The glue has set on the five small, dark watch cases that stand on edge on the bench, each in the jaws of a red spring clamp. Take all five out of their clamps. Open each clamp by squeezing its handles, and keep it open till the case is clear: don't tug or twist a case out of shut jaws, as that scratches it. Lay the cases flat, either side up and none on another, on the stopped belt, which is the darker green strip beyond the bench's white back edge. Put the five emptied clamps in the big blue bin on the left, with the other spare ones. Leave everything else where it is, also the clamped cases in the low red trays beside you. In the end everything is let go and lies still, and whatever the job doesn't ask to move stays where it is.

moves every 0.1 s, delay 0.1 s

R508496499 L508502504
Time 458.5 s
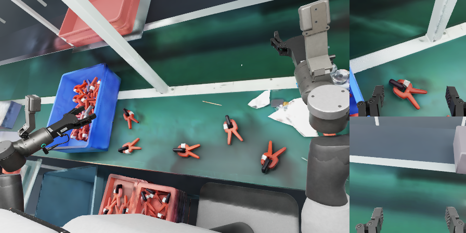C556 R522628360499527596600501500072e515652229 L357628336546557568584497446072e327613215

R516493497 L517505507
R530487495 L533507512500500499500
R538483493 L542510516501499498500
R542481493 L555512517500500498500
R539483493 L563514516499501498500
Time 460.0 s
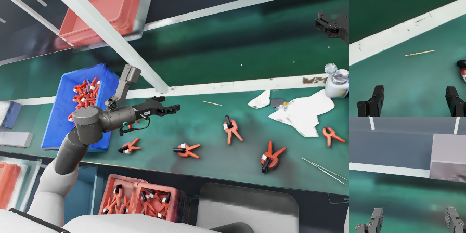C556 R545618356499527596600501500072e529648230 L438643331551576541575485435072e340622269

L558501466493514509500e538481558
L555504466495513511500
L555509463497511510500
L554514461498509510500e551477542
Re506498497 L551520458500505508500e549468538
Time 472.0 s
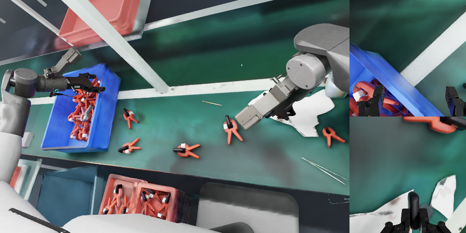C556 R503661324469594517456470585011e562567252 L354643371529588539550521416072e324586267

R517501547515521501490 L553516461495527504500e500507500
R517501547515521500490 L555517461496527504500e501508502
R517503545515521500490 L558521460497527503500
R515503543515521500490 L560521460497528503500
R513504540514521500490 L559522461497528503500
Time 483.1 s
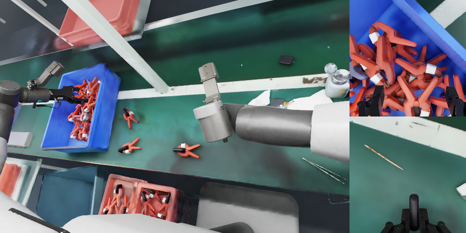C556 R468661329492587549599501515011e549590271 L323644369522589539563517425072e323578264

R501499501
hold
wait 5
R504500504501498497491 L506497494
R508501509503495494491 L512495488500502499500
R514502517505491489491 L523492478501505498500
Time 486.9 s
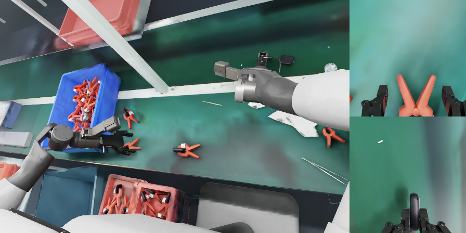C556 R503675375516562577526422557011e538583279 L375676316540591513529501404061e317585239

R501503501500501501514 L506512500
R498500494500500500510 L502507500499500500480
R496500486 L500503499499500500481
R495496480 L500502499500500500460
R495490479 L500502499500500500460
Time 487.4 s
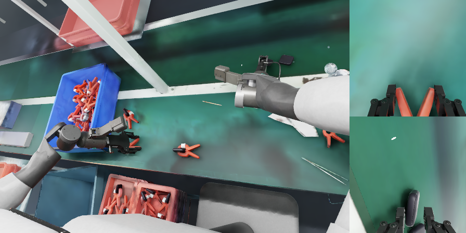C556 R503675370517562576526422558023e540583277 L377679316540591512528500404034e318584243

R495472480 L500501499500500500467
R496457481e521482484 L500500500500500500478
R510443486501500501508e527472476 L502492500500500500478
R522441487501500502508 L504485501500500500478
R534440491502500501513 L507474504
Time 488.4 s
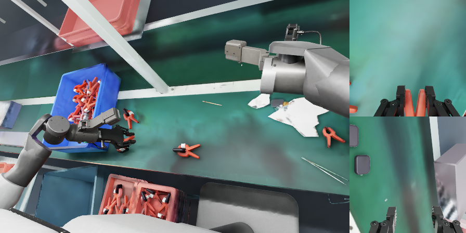C556 R522632357517562576527423557044e559560253 L382662317540591512528500404024e317585241

R506492498 L502491502e500495501
R502498499
hold
hold
hold
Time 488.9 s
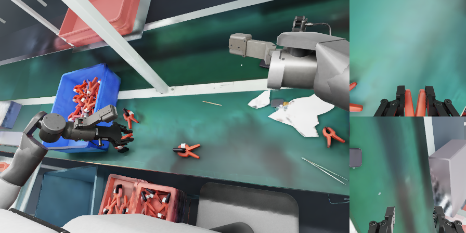C556 R523630357517562576527423557045e560558250 L383660317540591512528500404024e317584240

L493493504501498501490
L486487508501495501490
L473477515503491501490
L463471520504488502490
L450468525506486502490
L443468527506485502490
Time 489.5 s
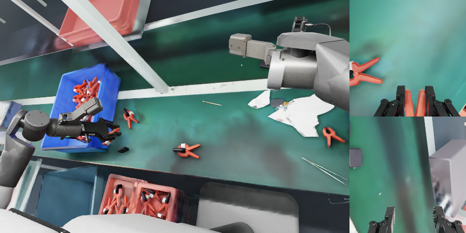C556 R523630356517562576527423557045e560558250 L368649324535591522543505410024e317584236

L436474527506485502490e500493488
L434480527506486501490e500490493
L430490524504487500490
L431494523504489500490
L431498525504489500490
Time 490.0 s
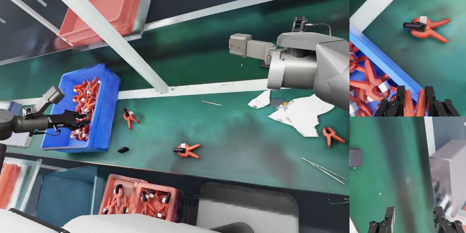C556 R523630356516562576527423557045e560558250 L334640337527589538562514423024e317582234

L432500525504489499490
L433504525503490499490e501494522
L434506525503490499490e502495528
L454523516502492500490
L475536507500494499490
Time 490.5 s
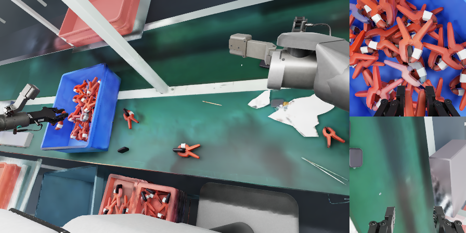C556 R523630356516562576527423557045e560558250 L304642350521585549574519436024e318581242

L491542500
L496540499
L498530497499500501518
L498522497499500501518
L499511498500500500540
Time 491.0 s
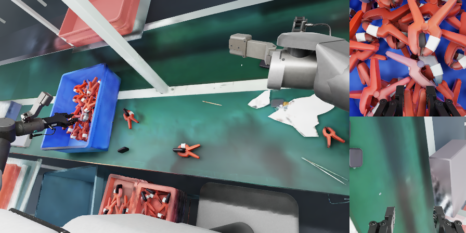C556 R523630356516562576527423557045e560558250 L302659351520585548575518437039e318582247

L499505498500500500534
L498501499500500500521
L499500499499500500505
L499490499
L499480500
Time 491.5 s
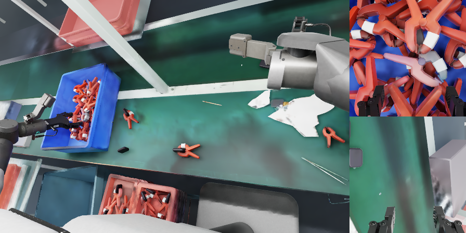C556 R523630356516562576527423557045e560558250 L302659350520586547575517436072e318582246

L499463501501500500491
L500453500501500500491
L521457490501504502477
L540467477499508504481
L555481468497512505489e500481467
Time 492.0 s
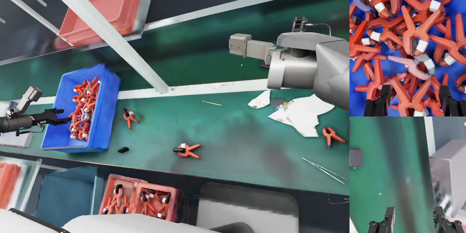C556 R523630356516562576527423557045e560558250 L310642345520587544571518432048e318579239

L558491467497513505500e502478471
L558503463494513507500
L559506465494513507500
L559511466493514508500
L557516466492515509500
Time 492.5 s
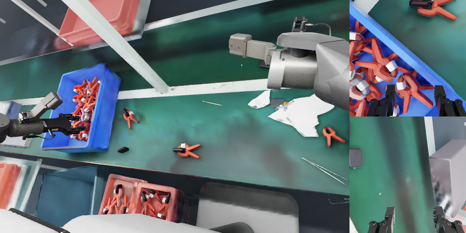C556 R523630356516562576527423557045e560558250 L340642328519593532551518416046e318573230

L550527466489515509500e500492513
L543536466487514509500e499496524
L526540469486510508500
L516538474487508505500
L506528483491505503500
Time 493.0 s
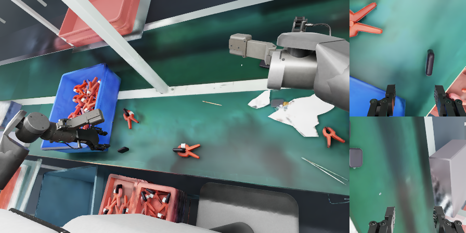C556 R523630356516562576527423557045e560558250 L358658313509599508530505405046e318573237

L503520488494503501500
L500510495497501501500
L500504498
hold
hold
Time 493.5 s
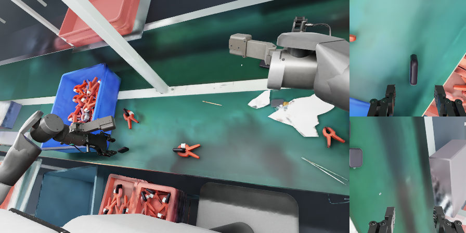C556 R523630356516562576527423557045e560558250 L359663310508600503528500404046e318575241

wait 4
L500508500500499500494
L500516500500499500494
L502523499499500500488
L502527499499501500491
L502522498499500500491
L501516498499500500495
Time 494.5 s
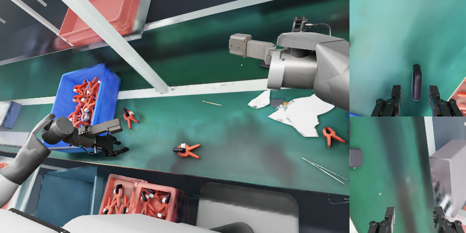C556 R523630356516562576527423557045e560558250 L359674311507600503528500404031e318577244

L501508499500500499469
L500503499500500499471
L499500500500500500484
L499500500500500501491
L502491499500500501491
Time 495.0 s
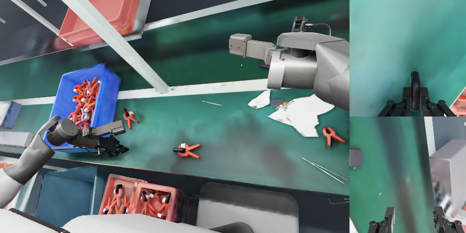C556 R523630356516562576527423557045e560558250 L359676311508600502528500404011e318578245

L506482499500500500491
L509471501
L510465501
L509470502
L506479502
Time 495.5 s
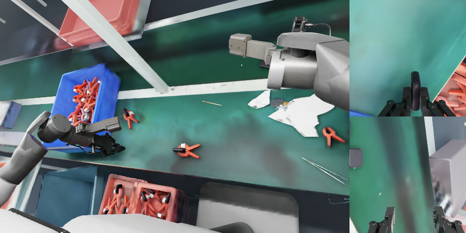C556 R523630356516562576527423557045e560558250 L364663309508600501528499404011e318576243

L503489502
L501495502e501494500
L500498501e501494500
L498500499
hold
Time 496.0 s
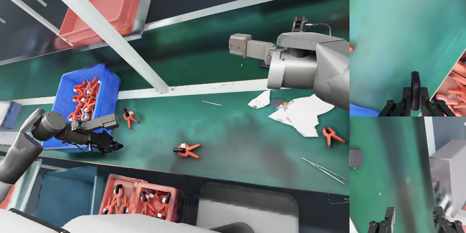C556 R523630356516562576527423557045e560558250 L364661310508600502528500404011e318575243

hold
hold
L508499505502502499491
L516500510504503499491
L531500518507506498491
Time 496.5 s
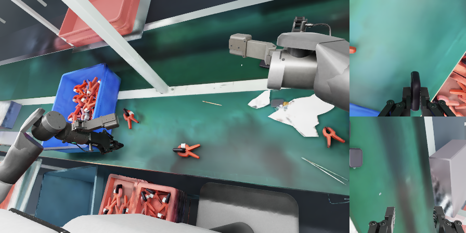C556 R523630356516562576527423557045e560558250 L367661311508600505526502404011e318578245

L541499523509508497491
L551499530512510496491
L557500535514510496491
L560501536515510496491
L561501536515510496491
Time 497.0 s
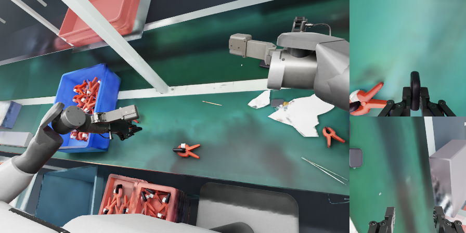C556 R523630356516562576527423557045e560558250 L391661328515595526511524404011e322591259

L560502535514509496491
L560503535514508496491e528542534
L559503535514507497491e533541533
L560505532512506497491
L560505533512505498491
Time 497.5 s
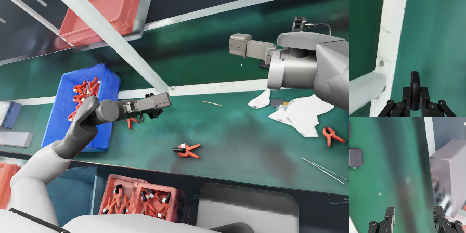C556 R523630356516562576527423557045e560558250 L421662348524585548500549413011e336609276

L560503534512505499491
L560503534511505499491
L560502534511504500491
L559502533511503500491
L560502532510503500491e556516518
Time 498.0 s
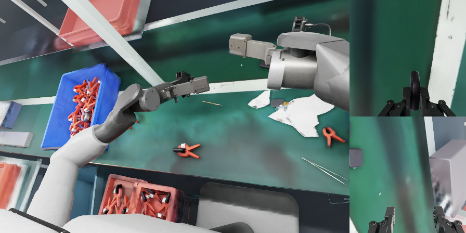C556 R523630356516562576527423557045e560558250 L450663367528572563494567426011e359619290

L557503531509503501491e557513514
L557504529508503501491
L539510521507502501491
L523518512506501501491
L508527505
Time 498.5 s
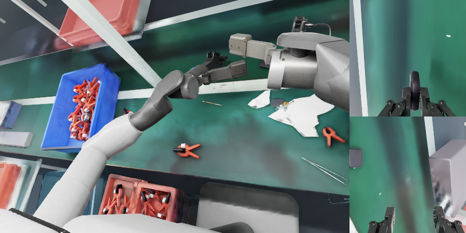C556 R523630356516562576527423557045e560558250 L473666380530562573490578438011e381624295

L503531499
L500524498
L501518498
L502509499500500500514
L501504499499500500514
